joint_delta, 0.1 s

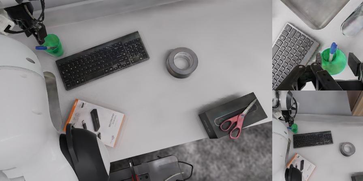R joints 0 43 8 -56 3 93 54, 721 95 167, -14 14 -98, 75 67 -1, 49. Camera 294 -150 758, 25 -7 -97, -26 -97 0

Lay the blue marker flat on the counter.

R502510500502503506505501
